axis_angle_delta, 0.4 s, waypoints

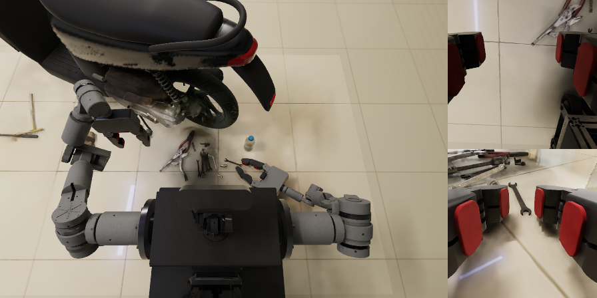R 397 -136 23, 56 77 -31, 81 -59 -1, 47. L 416 417 341, -1 -1 -100, 2 -100 1, 106. Camera -28 -15 1425, 36 -1 -93, 0 -100 1

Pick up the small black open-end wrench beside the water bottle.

right position: 0.1 -0.2 -0.1; rotation: 0.00 -0.01 -1.00 0.6; gripper: 5.6
left position: 0.0 0.0 0.0
